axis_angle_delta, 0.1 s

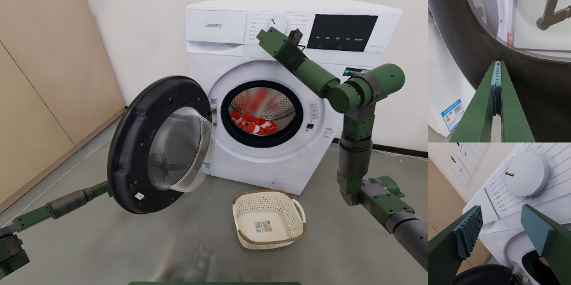R 696 -149 783, 95 29 14, 32 -77 -55, 48. L 641 138 315, 16 -99 0, -99 -16 0, 0. Base. Camera 139 -2 893, 75 1 -66, 0 -100 0

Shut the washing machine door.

right position: -2.0 -4.4 0.9; rotation: -0.98 -0.11 0.18 14.7; gripper: 6.2
left position: -0.5 -1.0 0.0; rotation: 0.34 0.07 0.94 1.3; gripper: 0.0
base: 0.0 0.0 0.1
